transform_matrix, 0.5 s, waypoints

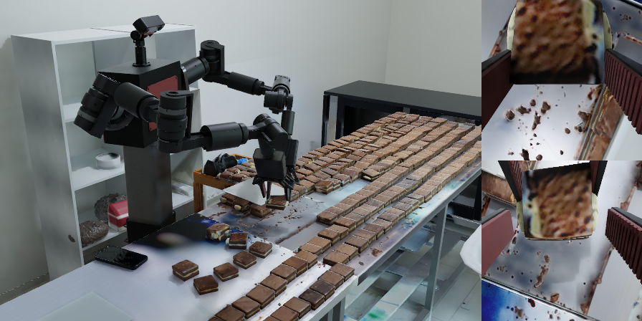R 491 -98 120, -1 50 -87, 100 2 0, 73. L 487 -52 86, 4 -47 -88, -100 -8 0, 66. Camera 940 -1674 846, -32 88 -34, 94 34 0
right matrix: -0.018 1.000 -0.012 0.491 0.865 0.021 0.501 -0.098 0.501 -0.001 -0.865 0.120; gripper: 0.073
left matrix: 0.066 -0.997 0.037 0.487 -0.882 -0.076 -0.466 -0.052 0.467 -0.002 -0.884 0.086; gripper: 0.066

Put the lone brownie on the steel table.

right matrix: -0.038 0.999 -0.024 0.489 0.863 0.045 0.503 -0.085 0.503 -0.002 -0.864 0.088; gripper: 0.080
left matrix: 0.064 -0.997 0.039 0.487 -0.882 -0.075 -0.466 -0.052 0.468 -0.005 -0.884 0.086; gripper: 0.065
